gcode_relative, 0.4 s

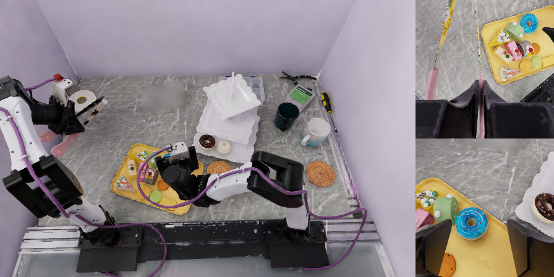R 251 99 103, 92 29 -25, 30 -95 1, 80. L 279 376 257, 47 -52 -72, -60 -78 17, 5. Camera -192 7 941, 52 -3 -85, -3 -100 2

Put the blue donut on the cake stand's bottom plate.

T1 G91 G1 X1.1 Y3.3 Z-17.9 A-0.1 B0.2 C0.7 S81.1
T2 G91 G1 X0.0 Y0.0 Z0.0 A0.0 B0.0 C0.0 S0.0
